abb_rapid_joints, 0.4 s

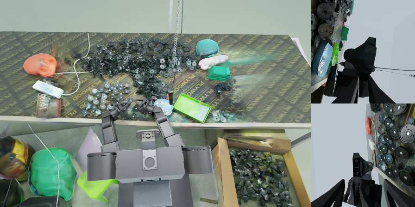R joints -16 -6 17 -77 -90 -8 41, 487 86 125, 51 86 -4, -7 -1 -100, 57. L joints 13 -2 13 83 100 20 -70, 479 137 137, 53 -84 9, 20 23 95, 13. Camera -172 -28 1278, 49 -2 -87, -6 -100 -2
T_ROB_R: MoveAbsJ [-16.0,-6.2,17.2,-77.4,-89.9,-8.4,40.7], vmax, fine, tool0;
T_ROB_R: g_MoveTo 56.6;
T_ROB_L: MoveAbsJ [13.2,-1.8,12.9,82.6,99.7,20.0,-69.8], vmax, fine, tool0;
T_ROB_L: g_MoveTo 12.9;

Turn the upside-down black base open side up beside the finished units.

T_ROB_R: MoveAbsJ [-18.0,-8.0,17.7,-73.4,-89.7,-7.0,40.3], vmax, fine, tool0;
T_ROB_R: g_MoveTo 57.4;
T_ROB_L: MoveAbsJ [13.2,-1.9,12.9,82.6,99.7,20.0,-69.8], vmax, fine, tool0;
T_ROB_L: g_MoveTo 0.0;
